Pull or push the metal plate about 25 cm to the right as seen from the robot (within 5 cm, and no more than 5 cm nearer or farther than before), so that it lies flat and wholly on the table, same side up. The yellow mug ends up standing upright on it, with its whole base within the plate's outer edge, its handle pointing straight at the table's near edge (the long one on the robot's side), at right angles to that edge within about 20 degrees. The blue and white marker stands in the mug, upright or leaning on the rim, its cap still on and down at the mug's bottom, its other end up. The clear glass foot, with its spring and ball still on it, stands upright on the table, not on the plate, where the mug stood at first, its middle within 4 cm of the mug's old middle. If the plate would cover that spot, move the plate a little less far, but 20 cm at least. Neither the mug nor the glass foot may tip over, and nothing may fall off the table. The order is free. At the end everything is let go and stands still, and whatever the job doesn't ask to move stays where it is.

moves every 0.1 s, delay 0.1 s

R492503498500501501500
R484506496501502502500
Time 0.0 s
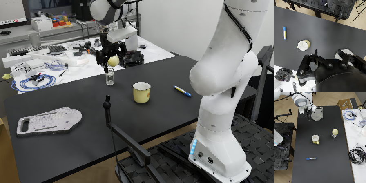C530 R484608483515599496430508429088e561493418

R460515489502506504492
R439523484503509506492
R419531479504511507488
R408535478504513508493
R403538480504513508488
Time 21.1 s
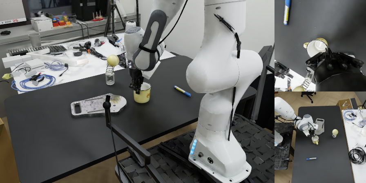C530 R510653513510598518455521413008e554502446

R501505499
R501505499
R501505499
R501505499
R501505499
R501505499
R501499499
R501494499
R501480499
R501466499
R501461499
R503459499
R506466499
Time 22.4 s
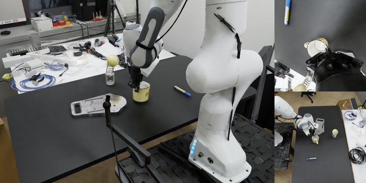C530 R508649513510598516453519414008e555501444

R508474498
R509481497
R509486496
R508487495
R508487495
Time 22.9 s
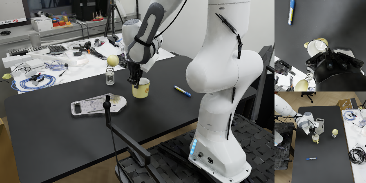C530 R508645514510598517453520414008e556499441

R507487496
R506489497
R503492498
R501497498
hold
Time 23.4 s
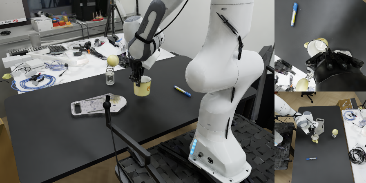C530 R510641513511598517455520413008e558498437

R499502500
R499503502
R498502502
R498502502
R498502502
R498502502
R498502502
R498502502
R498502502
R494502502500505500491
R489501503500510500491
R477499503500523500491
R466498501500534500491
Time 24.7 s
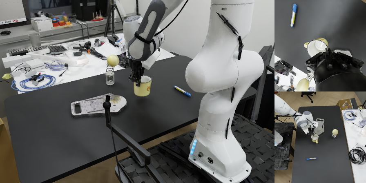C530 R509641513511598516451520415008e557498437

R454497500500545500491
R447497500500551499491
R444497501500555499491
R444498502500556498491
R445499504499557498491
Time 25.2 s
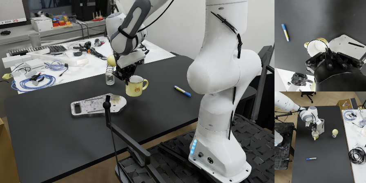C530 R494639512517598508413518453008e551501441

R446500505499558498491
R447501506499558498491
R448501506500558497491
R448501506500558496491
R448500506500558496491
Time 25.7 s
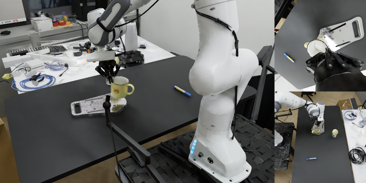C530 R474637511516598493404517520008e541508448

R451505505499555496491
R454510505499551496491
R469522505499536496491
R482532505500523496491
R494533504500513496491
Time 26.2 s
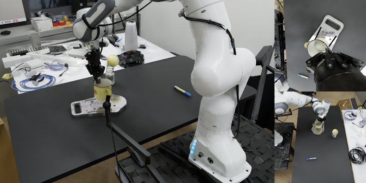C530 R456639512510598484430518569008e532517453

R499528503500508496491
R498518504501505498491
R497509504502504499491
R497503504502504499491
R498501503502504499491
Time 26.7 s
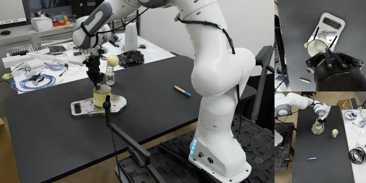C530 R456647512511598482435521573008e529522456

R498501502502504498491
R499502502502504498491
R499502501501503498491
R500502501
R500502501
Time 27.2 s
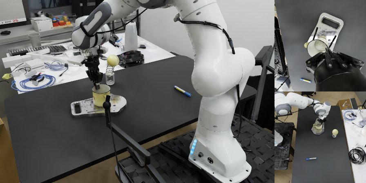C530 R455646512511598483437520575008e528522456

hold
hold
hold
R502499499
R502499499
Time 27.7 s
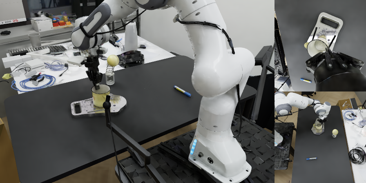C530 R455647513511598483438520576008e527523456

R502499499
hold
hold
hold
hold
R500500500500499501531
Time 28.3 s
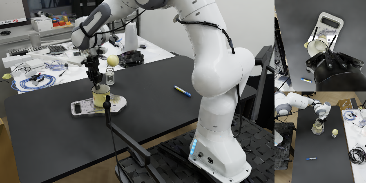C530 R455647513512598483438521576008e527523456

R500500500500499501531
R500500500500499501530
R501501499500499500520
R502501498500499500511
R502501498
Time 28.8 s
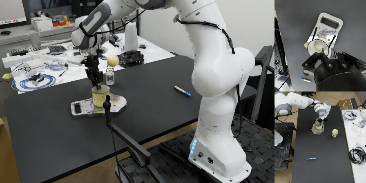C530 R455646513511598483438520576039e527523456

R502501498
R502501498
R502501498
R502501498
R502501499
hold
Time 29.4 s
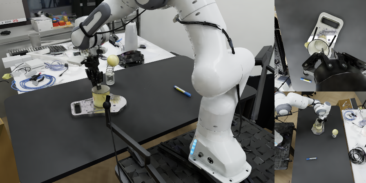C530 R455647513512598483437521575039e528522456

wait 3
R500490500
R500481501
R502459501
R504439500
R528442507496491501500
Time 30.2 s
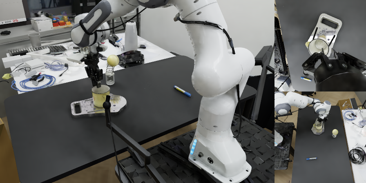C530 R455642513511598484437520575039e529520455

R550451515492483503500
R574479523488476505500
R588503526485472506500
R592519525484470507500
R589525523484469508500
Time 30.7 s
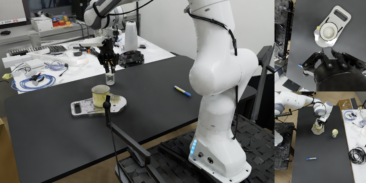C530 R477629522513597478419523555039e540513454

R585524522484468508500
R581522523484468508500
R581522525485468508500
R582524529485467507500
R584527532485467507500
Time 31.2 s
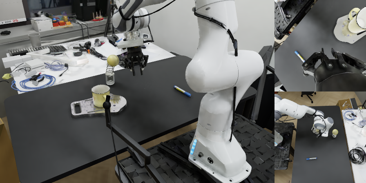C530 R512637531515593466403521513039e551513462

R585528535485467506500
R585527538485467506500
R584527541486467506500
R580526541486468506505
R577526541487469505505
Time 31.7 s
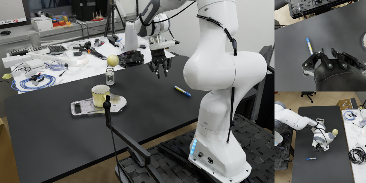C530 R547645541523588458406510469040e560519471

R559521535489476504500
R543517529492482502500
R522512521495489501500
R508507515497494499500
R501504512498497498500
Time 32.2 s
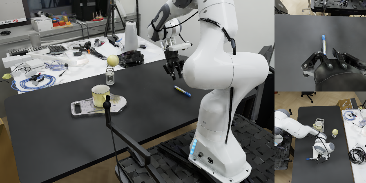C530 R567651549529585456417500444044e565527478

R500502510
R500502510
R500503509
R500503509
R500503508
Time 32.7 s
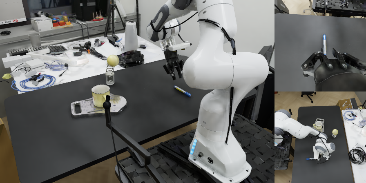C530 R567651550531584455418500443044e565529479

R501501506
R501499503
R501498501
R501498499
R500498499
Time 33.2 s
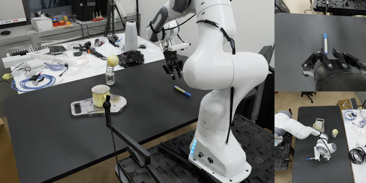C530 R567652552532584455418501443044e564531481

R500499498
R500499498
R500499498
R500499498
R500499498
R500499498
R500499498
R500499498
R500499498
R500499498
R500499498
R500499498
R501505496
R501510494
R502523492501498501500
R503534491501497501500
R503536494502498501500
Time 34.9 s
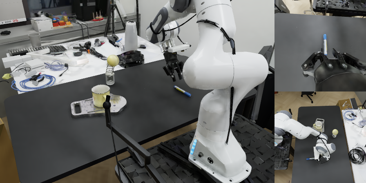C530 R568654549532583455418500443044e564531481

R503534498
R502529503
R501525506
R500519508
R500515508
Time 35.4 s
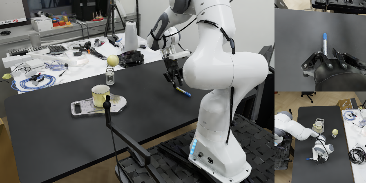C530 R568662546532583455419499442044e564533482

R500512509
R500510509
R500510509
R500510509
R500509508502500500460
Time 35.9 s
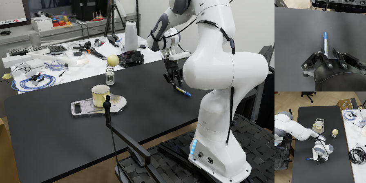C530 R568664547532584455419500441044e564534482

R500507506501500500460
R499504505501500499460
R499502504500500499469
R499500503500501500479
R499500501500501500483
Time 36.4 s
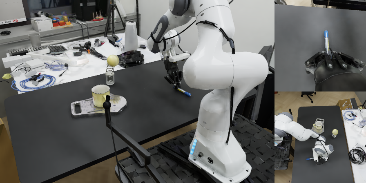C530 R569666548532584457419501441016e564535483

R499500499500500500483
R499500498499500500483
R499500498
R499500498
R499500498
R499500498
R499494498
R499489498
R499477498
R500465499
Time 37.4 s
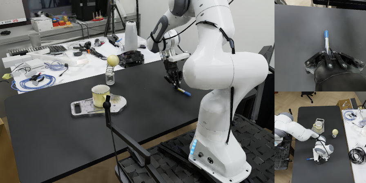C530 R568665549532584457419501441017e564535483

R500462499
R500462497
R500471496
R500480494
R500487493
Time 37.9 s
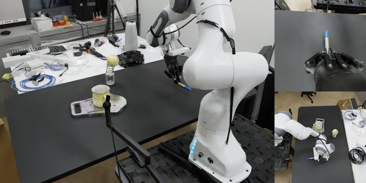C530 R568657550533584457419502442017e564532481

R500490492
R500490492
R500490492
R500491493
R500492494
R500494495
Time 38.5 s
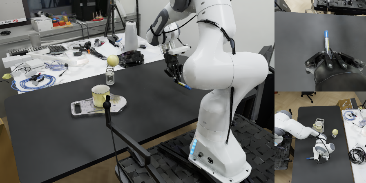C530 R569655549533584457419502441017e564531480

R500497496
R499500498
R499502500
R500503501
R500503502
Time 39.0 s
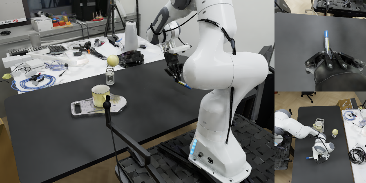C530 R568654548533584456419500441017e564529479

R500503503
R500502503
R500502503
R500502503
R500502503
R500502503
R500502503
R500502503
R500502503
R500502502
R500502502
R500502502
R500502502
hold
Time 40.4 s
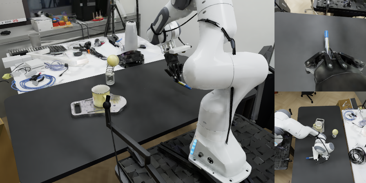C530 R568654548532584456419500441017e565529479

hold
hold
hold
hold
hold
